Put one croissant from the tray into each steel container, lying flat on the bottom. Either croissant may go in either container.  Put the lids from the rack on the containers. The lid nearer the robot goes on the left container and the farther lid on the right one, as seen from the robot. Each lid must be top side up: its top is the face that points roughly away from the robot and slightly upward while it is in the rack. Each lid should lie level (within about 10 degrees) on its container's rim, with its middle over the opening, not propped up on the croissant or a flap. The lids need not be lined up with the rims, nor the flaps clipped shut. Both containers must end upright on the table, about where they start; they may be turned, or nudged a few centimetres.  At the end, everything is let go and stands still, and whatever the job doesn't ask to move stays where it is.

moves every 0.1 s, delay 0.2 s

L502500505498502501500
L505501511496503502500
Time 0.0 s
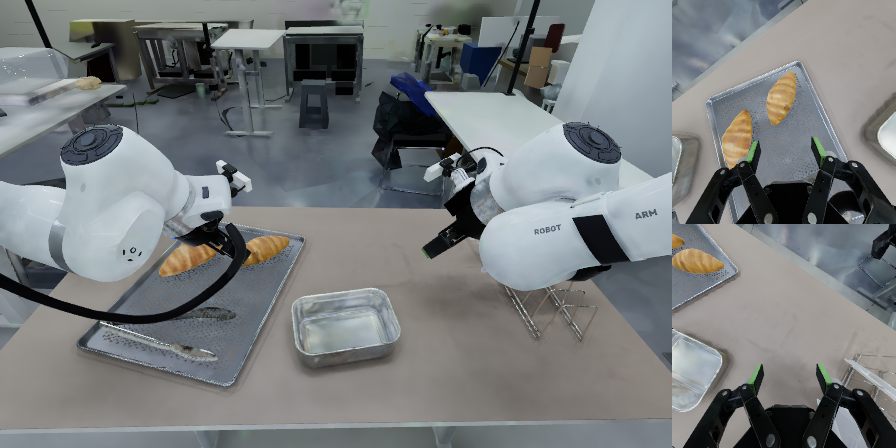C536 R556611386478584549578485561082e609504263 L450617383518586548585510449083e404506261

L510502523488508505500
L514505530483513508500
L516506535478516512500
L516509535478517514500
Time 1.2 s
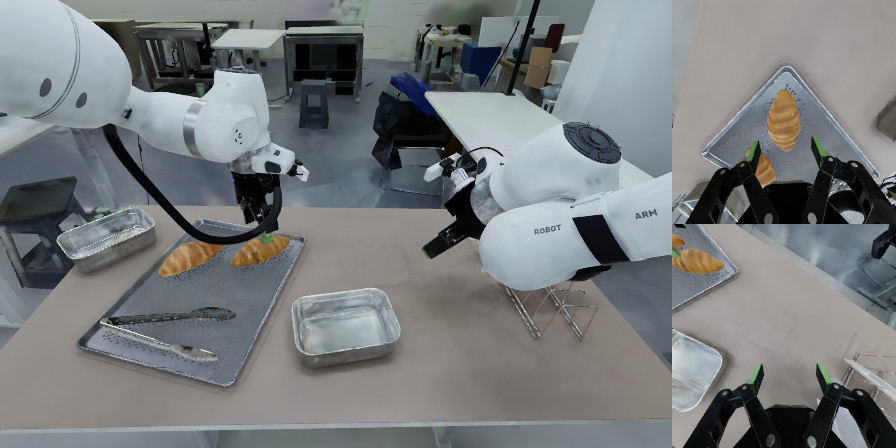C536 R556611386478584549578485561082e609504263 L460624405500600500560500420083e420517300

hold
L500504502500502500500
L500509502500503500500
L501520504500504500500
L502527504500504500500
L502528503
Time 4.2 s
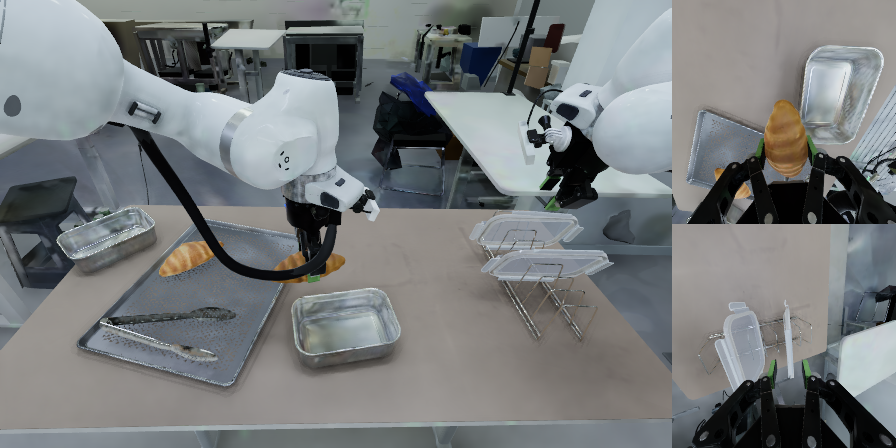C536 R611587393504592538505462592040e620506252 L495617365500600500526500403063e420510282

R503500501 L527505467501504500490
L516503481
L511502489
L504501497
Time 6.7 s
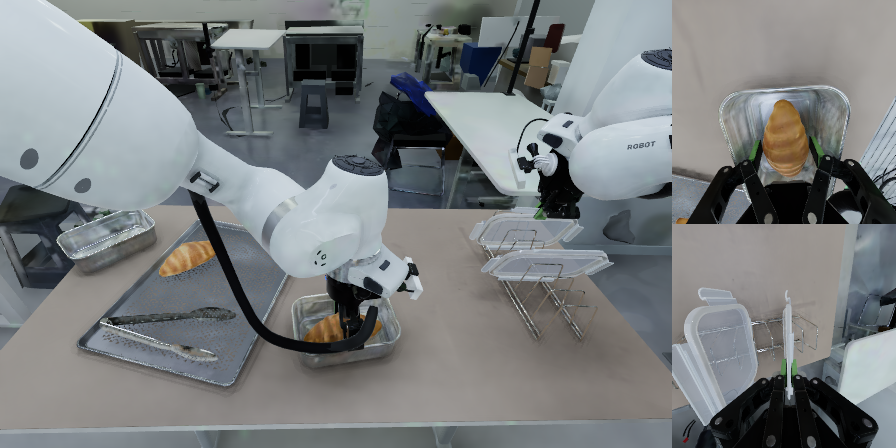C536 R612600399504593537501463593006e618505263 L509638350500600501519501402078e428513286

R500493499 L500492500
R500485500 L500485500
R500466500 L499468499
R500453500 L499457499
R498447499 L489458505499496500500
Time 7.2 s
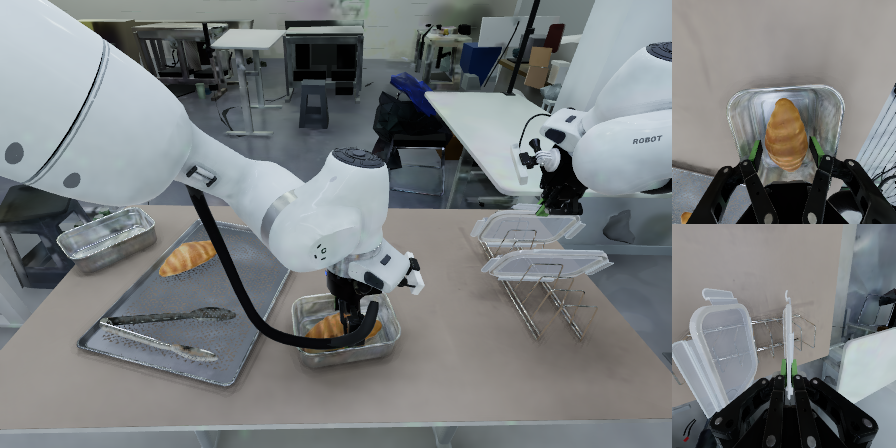C536 R612594399505593537501463593006e619505261 L509632350500600501519501402078e425512284

R496448499500499501494 L479467510499494500500
R482462493502498501494 L461487522499492500500
R471473486503498501494 L450497527499491500500
R453492476504497500494 L441503532499489500500
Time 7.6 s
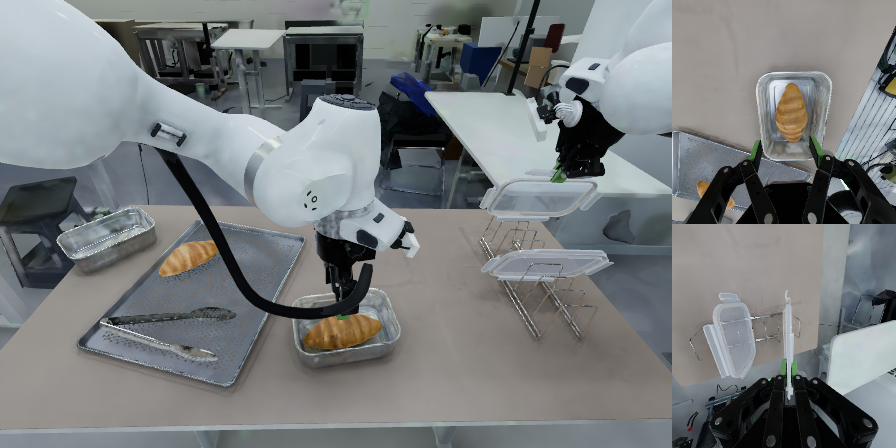C536 R610576399504592538501462593006e620506255 L502618354500600501525501403078e420509279

R446501472504497500494 L443502532500489499500
R439506470505497500494 L444501532500488499500
R441504471506497501494 L444501532500487499500
R441503471507497501494 L444502533500488500500
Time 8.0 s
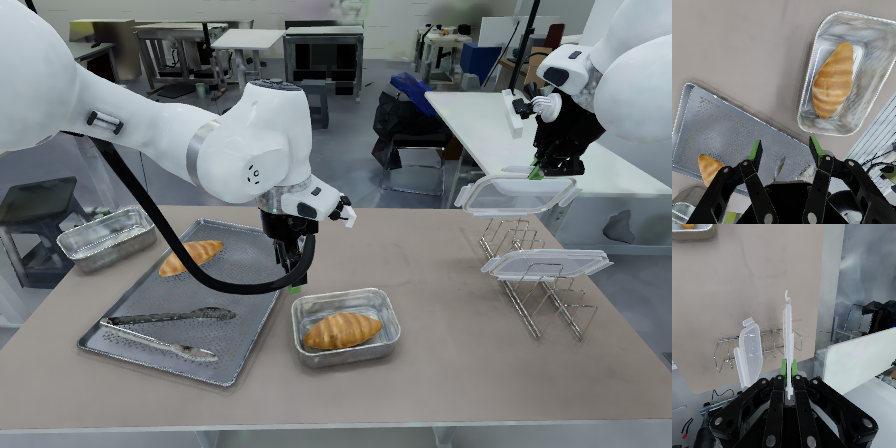C536 R587573387501590543496457590006e622509244 L475619369500600500544500410078e414508277

R440504470507496501494 L444503532500488500500
R440506471507496501494 L443505533500488500505
R441507472506496501494 L443506534500489500505
R442510472506496501494 L446506534500490500500
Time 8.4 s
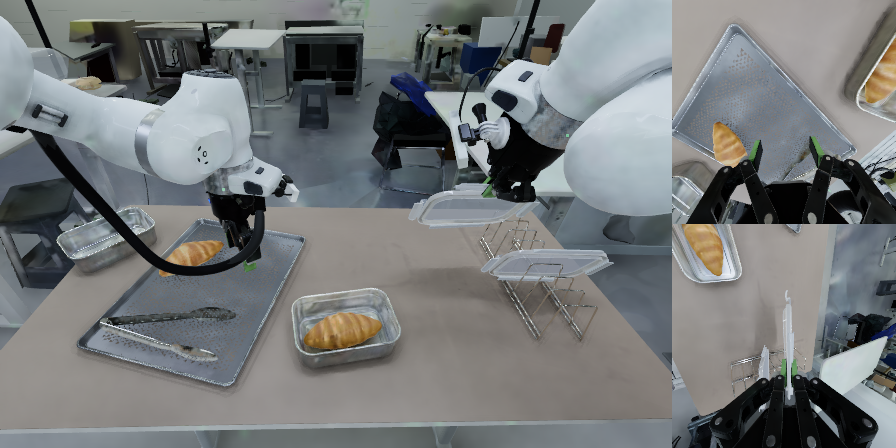C536 R562575374497585552492448585006e622511237 L450620382500600500560500420079e410508280

R441512471507497502494 L448506533500491500500
R442516472507497502494 L457506528500493500500
R443519473506497501494 L464506523500495499500
R445522475505497501494 L479504514
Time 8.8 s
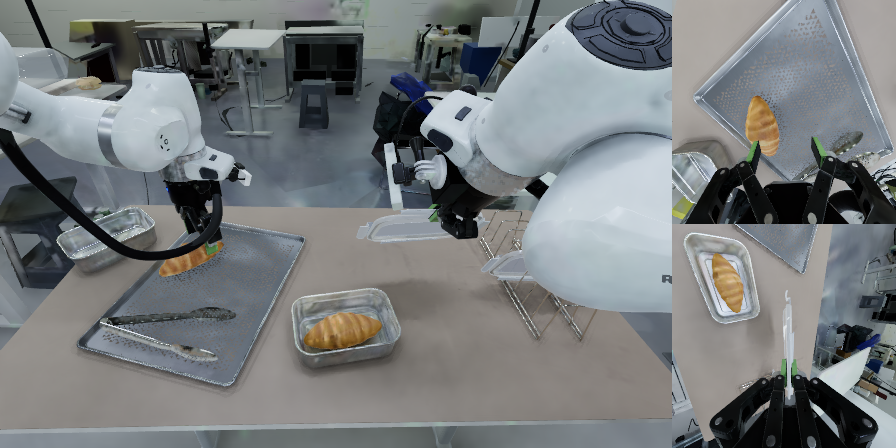C536 R538580361492580559488440579006e619512235 L427622395499600500571501429083e409509285

R446524477504497501494 L486502509
R455522481503498501494 L497501504
R462518485503499501494 L500501503
R476510492
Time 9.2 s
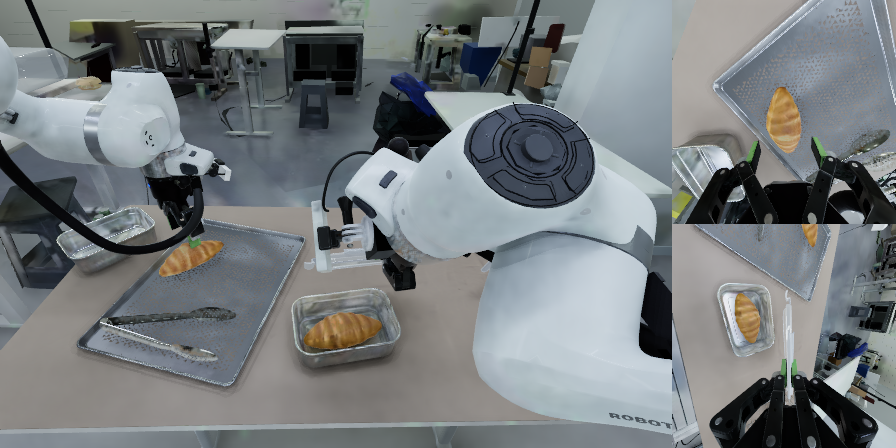C536 R519589351489577563485436576006e612511236 L421623399500600501572501431083e408510289

R484507495
R493501499
R495499501
R498498501
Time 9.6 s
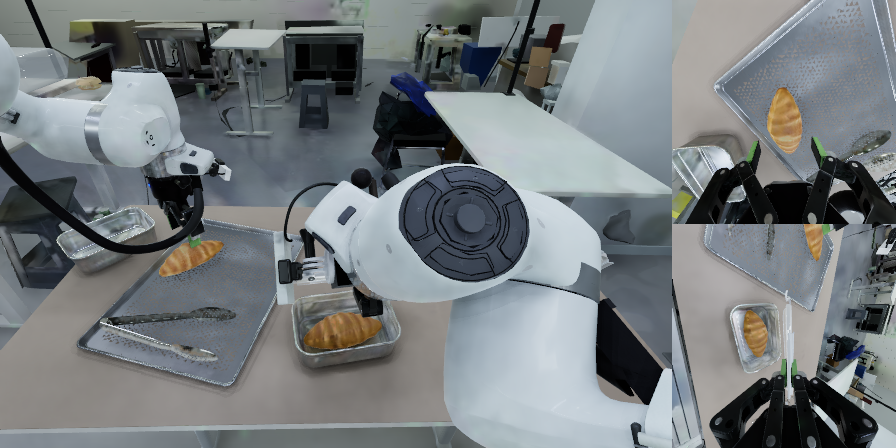C536 R510594347488576564485435574006e607510238 L421623399500600501572501431083e408511289

R498498501
R498499500
R498499500
hold
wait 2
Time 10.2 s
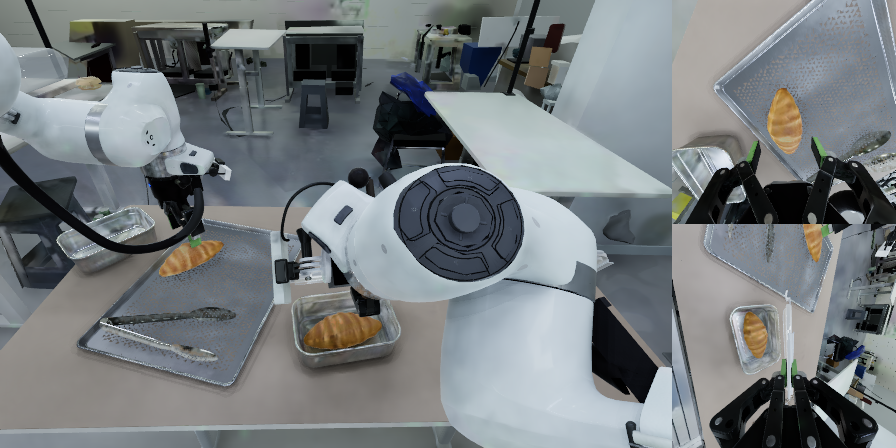C536 R510594347488576564485435574006e606510238 L421623399500600501572500431083e409511290

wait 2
R500507498 L500509501499499500500
R500515497500499500494 L500518502
R501519494 L500529503
R502517492 L500533503
R502515487 L500527500
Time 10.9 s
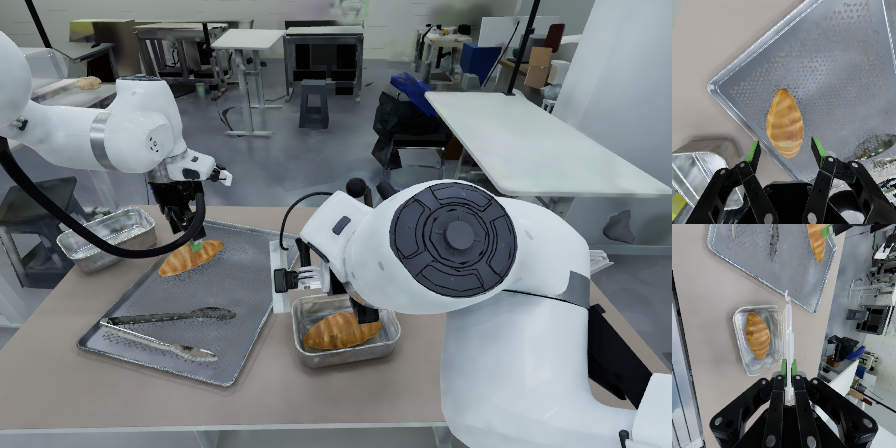C536 R510599345487576564485435574006e605510238 L420630400500600499573500431083e409512293

R503515484 L501518500
R505520481 L501506500501499500460
R506527479 L501502500501499500460
R505532481 L500501500501500500460
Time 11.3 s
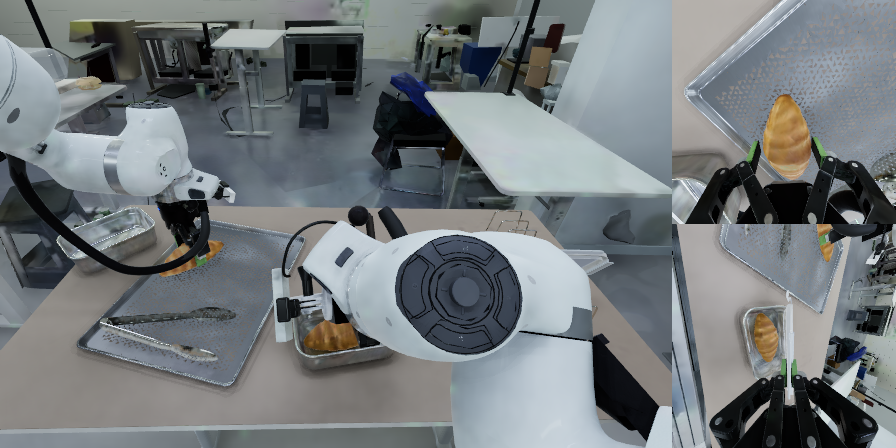C536 R510604341487575564485434574006e604510237 L420638400500600499573500431081e411514297

R505532485 L500500499500500500460
R503527491500500501494 L500500499500500500460
R501521494501500501495 L500500499500500500460
R500518497500500500495 L500500499500500500460
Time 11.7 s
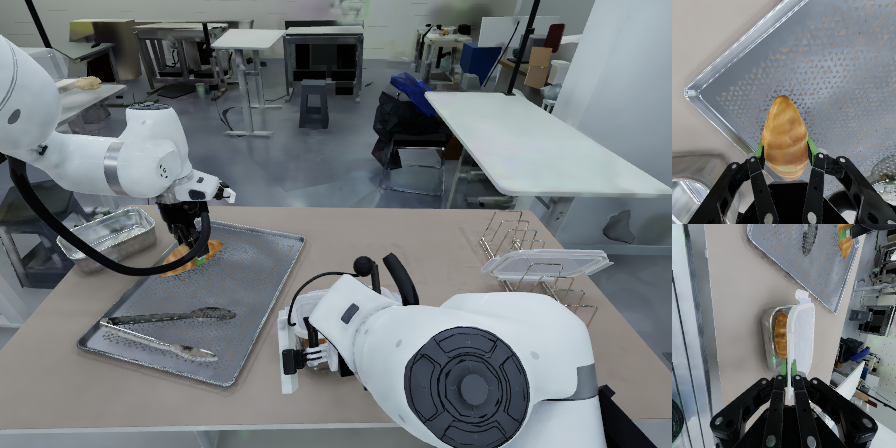C536 R512617333487575564485434574005e601512234 L420638400500600500573500432063e411514297

R501518497
R501516498
R501514499
R500508500
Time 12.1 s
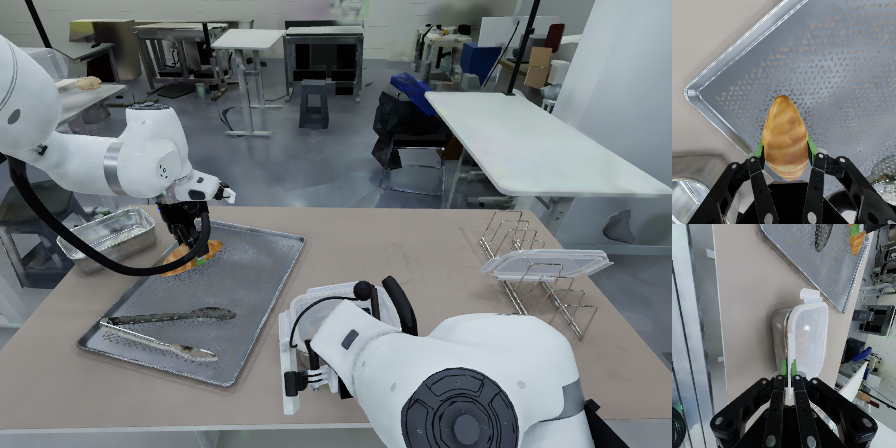C536 R512623332487575564485434574005e597512233 L420638400500600500573500432063e411514297

R500504500
R501502499500500500526
R501502499500499500526
R502502499500499500525
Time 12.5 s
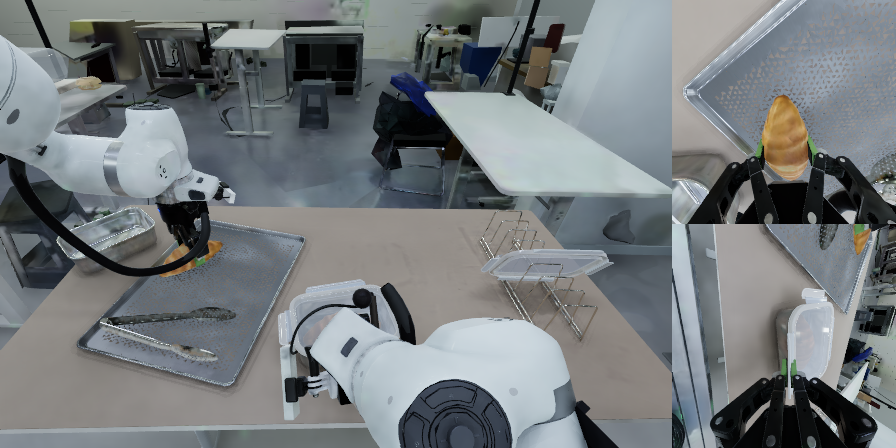C536 R512626332487575565485434574005e594513233 L420638400500600500573500432063e411514297

R502500501500500500516
R501499501500500500508
hold
hold
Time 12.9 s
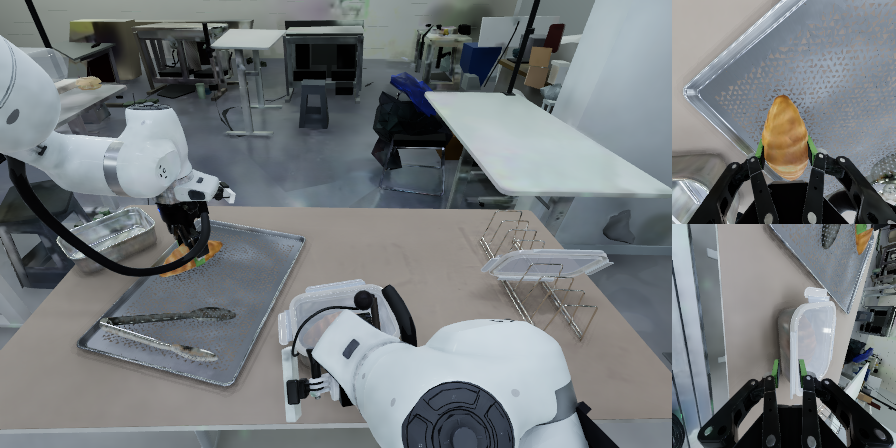C536 R512626332487575564485434574031e594513233 L420638400500600500573500432063e410514297

hold
R502494494 L500494500
R502488489 L500487500
R507475483 L500470500
R512467482 L499458500
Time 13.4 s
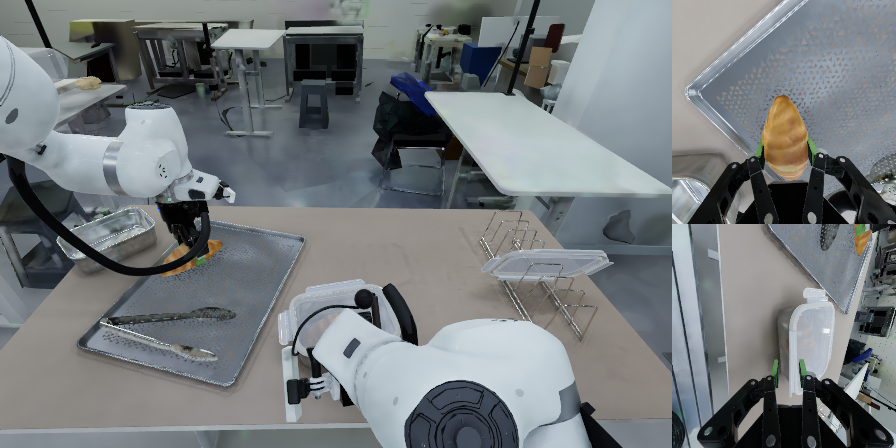C536 R513624330486575564484434574031e600513232 L421636400500600501573500432063e410513295

R527458494498502500500 L489454502
R538455507497503499500 L479459503
R544451517496503499500 L460477508
R543451516495503499500 L450490511499499500490
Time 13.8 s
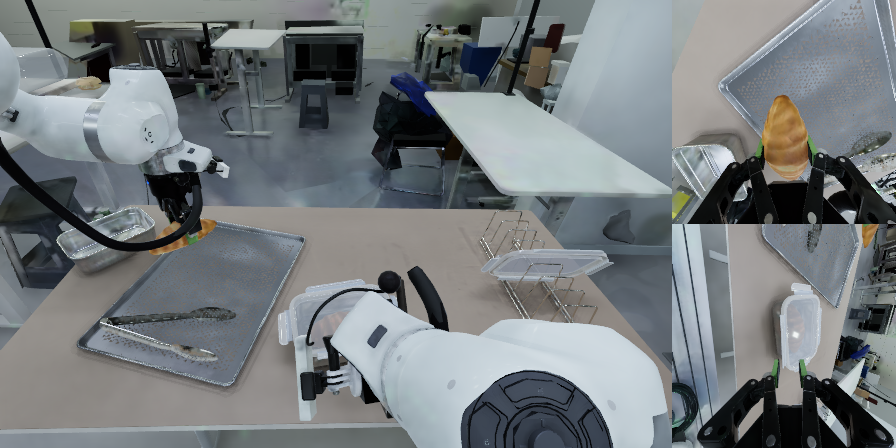C536 R522607328488576564486435575031e620516227 L416619401500600501573500432063e407511290

R549455517495504499500 L440500514
R553461519494504498500 L442502516
R558473522494505498500 L445503515
R561482524494505499500 L446505514
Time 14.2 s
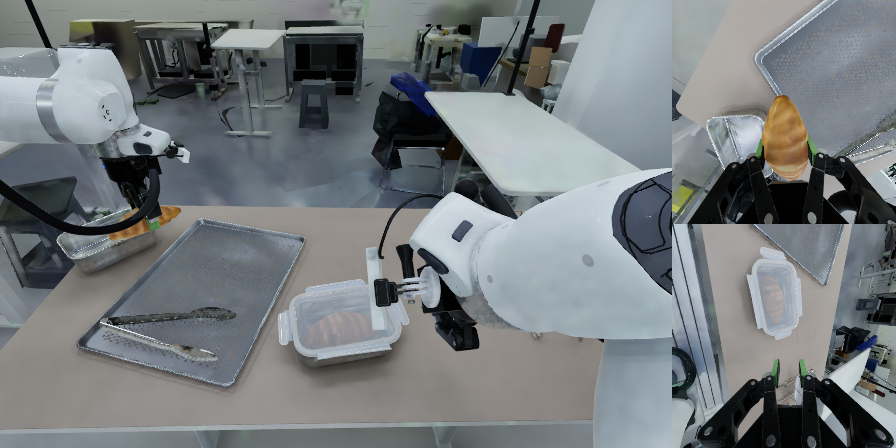C536 R542588336493580559490440580031e637524223 L393617405499600500574501433063e404512292

R564493526495505499508 L456505512
R566500526495505499508e507511491 L465504510
R565504526495504499508e502506494 L480502507
R564504526495504499500 L487501505
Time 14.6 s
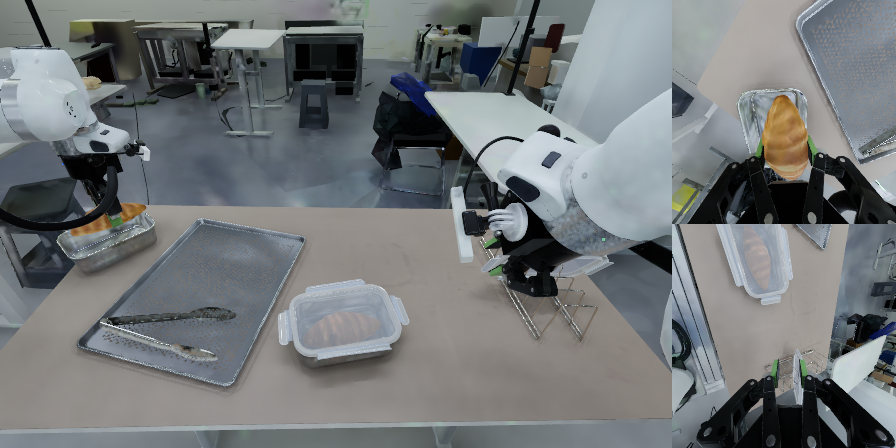C536 R569584346499585552496448585039e642530218 L373619410499600500574500433063e401514299

R564505526496504499500 L496500502
R564506526497503499500
R553506523497502500500
R544505520
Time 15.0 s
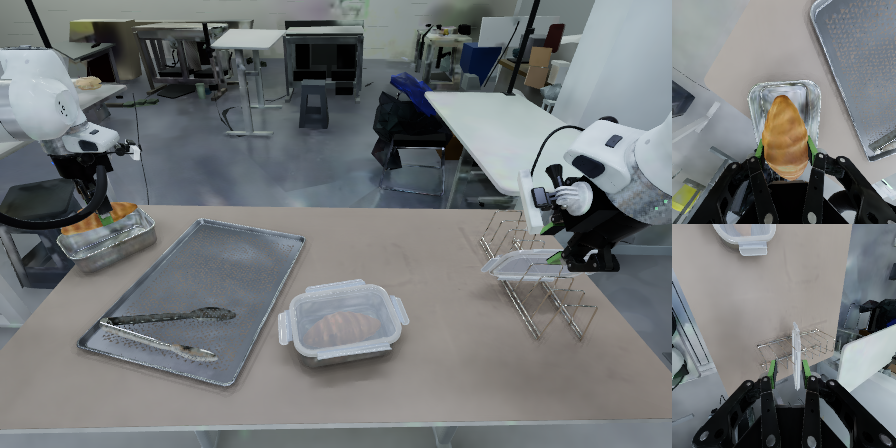C536 R592586356502588547500453588040e641531216 L369619410500600500574500433063e400516301

R527502513499501499500
R519502509
R507501504
R504500503
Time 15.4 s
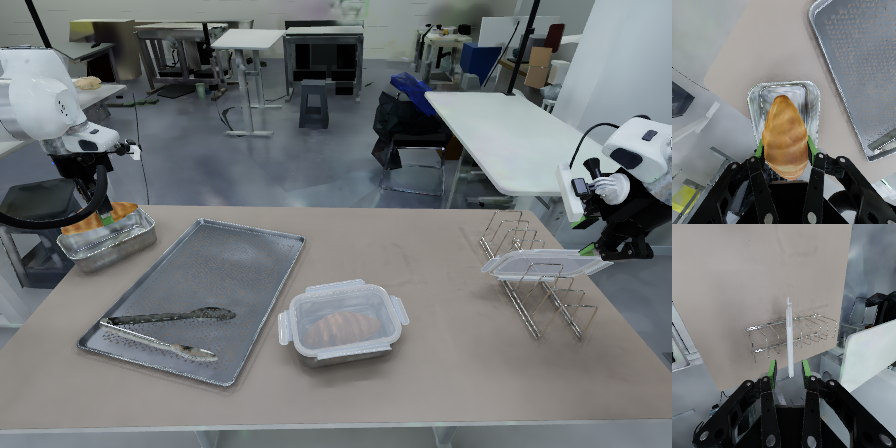C536 R608588363503589545502455589040e639528218 L370619410500600500574500433063e400516301

hold
hold
hold
hold
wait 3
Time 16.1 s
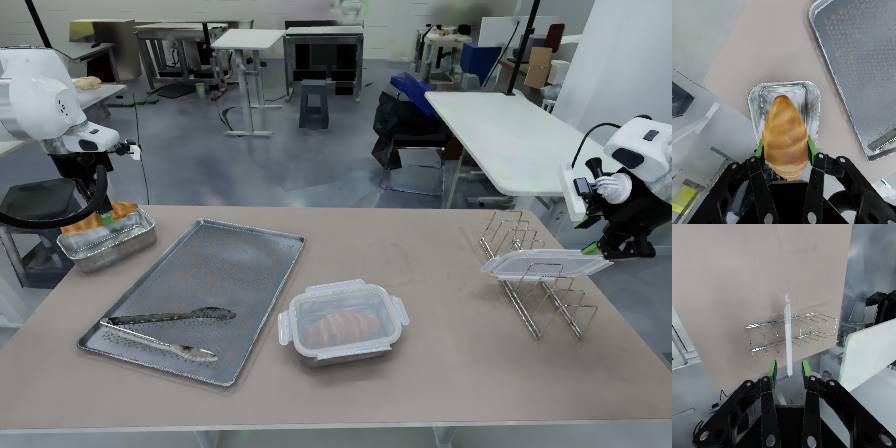C536 R609588363503589545502455589040e638527219 L370619411500600500574500432063e400516301

hold
R501508504 L501508500
R502516509500499500500 L502515499500499500490
R502527514 L502528499
R501530516 L501535500
R501524512500500500492 L501532500
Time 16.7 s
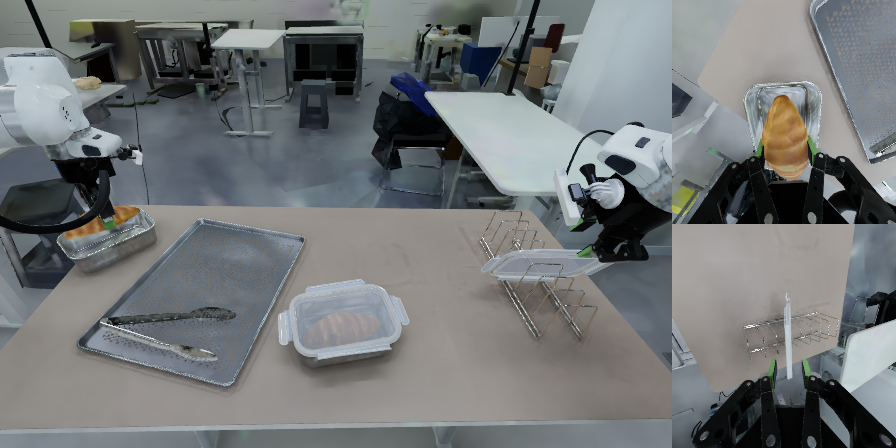C536 R609592366503589545501455589040e637524222 L370623410500600499574499433063e401517302

R501516509500500500492 L500525501
R501505503500500500461 L500515501
R500502501500500500468 L500513500
R499500500500500500470 L501508501501500500515
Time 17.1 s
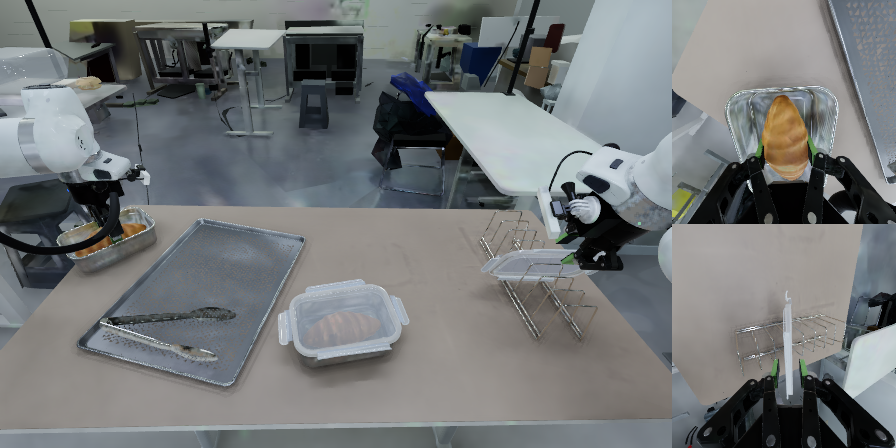C536 R610601370503590544500455590030e635519229 L370636410500600499574500433063e401519307

R499500500501500500479 L501503500501500500515
R499500500501500500487 L500500500501500500515
R500501499500500500491e506502500 L500500499500500500509
R500500499500500500491e506502500
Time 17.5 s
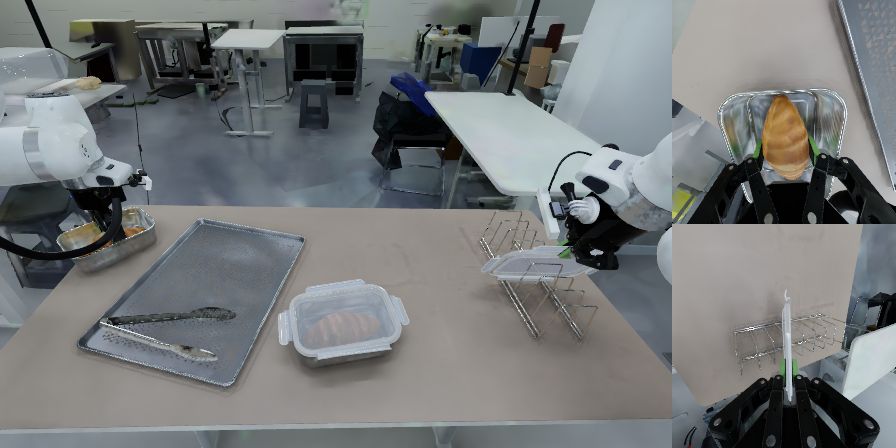C536 R610601370503589545500455589009e635518229 L370638410500600500574500433078e401520308

R500500499500500500491
hold
hold
hold
